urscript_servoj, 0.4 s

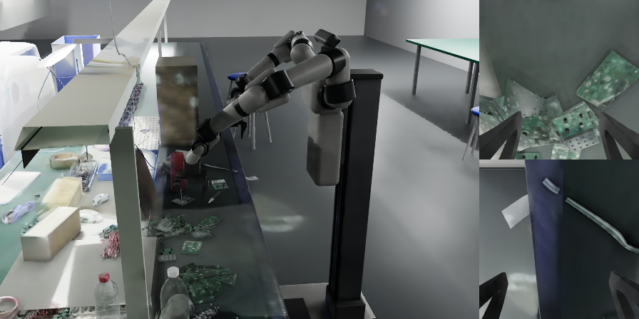R joints -56 95 -73 -119 -2 12 -56, 301 -371 142, -1 2 -100, 100 1 -1, 89. L joints -80 28 -98 -71 24 24 -48, 486 166 97, 4 0 -100, -100 8 -4, 69. Camera 492 1795 828, -10 -93 -34, -99 11 0
servoj([-0.9723, 1.6654, -1.2784, -2.0805, -0.0433, 0.2096, -0.9764]) # right
rq_move(2) # right
servoj([-1.3946, 0.4806, -1.7159, -1.2444, 0.4161, 0.4124, -0.8312]) # left
rq_move(60) # left

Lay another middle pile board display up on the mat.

servoj([-1.3850, 0.6226, -1.6985, -1.3208, 0.4865, 0.5077, -0.7592]) # left
rq_move(61) # left
